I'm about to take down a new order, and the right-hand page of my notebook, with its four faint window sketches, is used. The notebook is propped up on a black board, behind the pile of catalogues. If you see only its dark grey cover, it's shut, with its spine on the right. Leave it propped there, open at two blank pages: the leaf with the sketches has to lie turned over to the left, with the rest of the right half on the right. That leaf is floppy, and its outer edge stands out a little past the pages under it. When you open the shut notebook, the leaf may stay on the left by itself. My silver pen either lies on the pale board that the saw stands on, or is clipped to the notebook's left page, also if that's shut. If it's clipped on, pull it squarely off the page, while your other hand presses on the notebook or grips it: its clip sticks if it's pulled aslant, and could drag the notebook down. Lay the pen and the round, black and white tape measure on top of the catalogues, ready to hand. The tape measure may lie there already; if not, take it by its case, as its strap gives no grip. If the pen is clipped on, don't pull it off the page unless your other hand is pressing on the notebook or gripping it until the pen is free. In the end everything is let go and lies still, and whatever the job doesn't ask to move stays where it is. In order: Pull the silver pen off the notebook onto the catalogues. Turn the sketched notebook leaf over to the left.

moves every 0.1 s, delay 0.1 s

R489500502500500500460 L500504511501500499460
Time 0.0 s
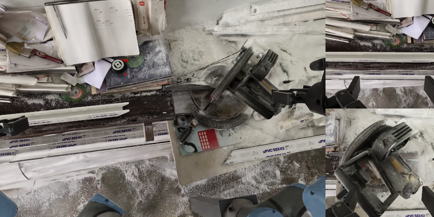C572 R596649316494587549599499513087 L412650293494588547599500513087

R478500505500500500460 L499509522503500498460
R454500510500500500460 L499518543505501497460
R440500513500500500460 L498523556507501496460
R426500515500500500460 L499527567507502495475
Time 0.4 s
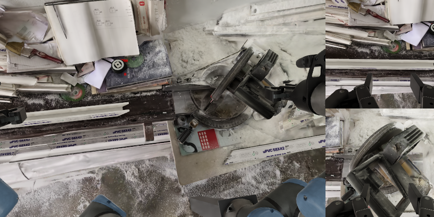C572 R586649318494587549599499514050 L411654303496586551599497513051

R425499516500500500460 L499527568508501494482
R422500517500500500470 L499528569508502494495
R422501517500500500484 L499528569508501494500
R423507519501499501500 L498528569507502494500
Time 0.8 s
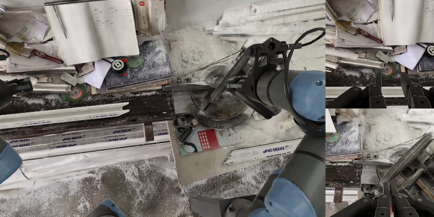C572 R558649324494587549599499514002 L411664329503580560599489510029

R425512521502499502500 L499528569507501494500
R428521525503498503500 L498527569508502495500
R430526527504497504500 L499527569508501495500
R434533530505496504500 L498527569508501495500
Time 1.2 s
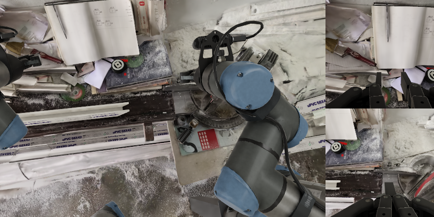C572 R530655332491585551599502516000 L410674354509574567598481507029

R436537530505495505500 L498527569508501494500
R437539531505495505500 L498525563508502495500
R437539531505495505500 L499523558507502495500
R437539531505496505500 L500516542505501497500
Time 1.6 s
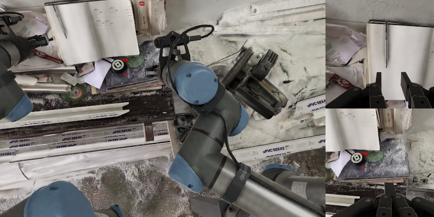C572 R503670345481580556597507523000 L409685381516565575596474503029

R438539531505496505500 L500512530503500498500
R437538530505495505500 L500505513
R437538530505495505500 L500502506
R437538531505495505500
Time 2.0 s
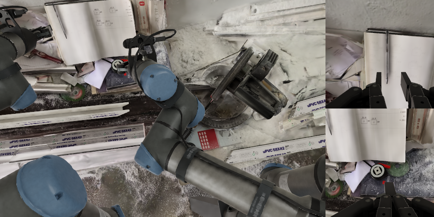C572 R483682355474576560595511528000 L409688388517562576596472502029

R437539531505495505500
R437539531505495505500
R437539530505495505500
R437539531505496505500
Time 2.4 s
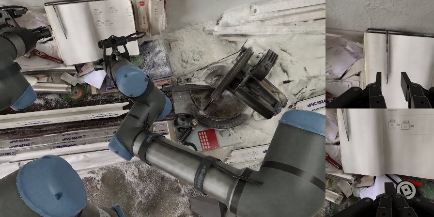C572 R457698368464569563592516535000 L409688388517562576596472502029

R437539530505495505500
R447536529504496504500
R456534528503497503500
R475526524
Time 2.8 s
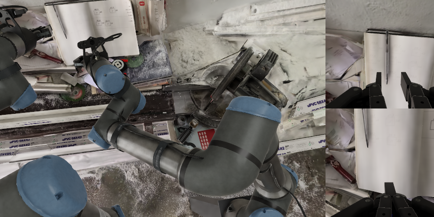C572 R436711378457563564589519541000 L409688388517562576596472502029

R487520519
R498509510
R499504505
hold
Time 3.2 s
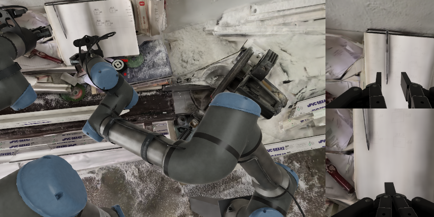C572 R433716383456563564589519541000 L409688388517562576596472502029

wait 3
R500503503
R499505505
R499507507
R499507508
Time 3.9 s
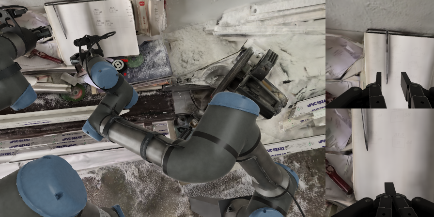C572 R433717384456563564589519541000 L409688388517562576596472502029

R499507508
R499506507
R499503504
hold
